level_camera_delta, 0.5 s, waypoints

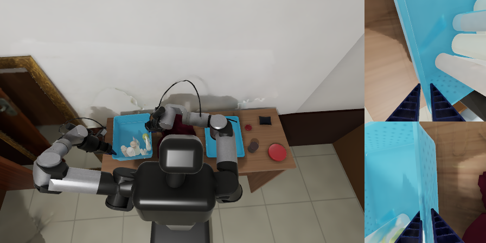R -198 1172 592, -47 86 20, 88 46 10, 14. L -401 1171 444, 47 88 7, 88 -46 -9, 16. Camera 1263, 0 87 49, 100 0 0

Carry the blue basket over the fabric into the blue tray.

R516444500500500500486 L517445502500500500484
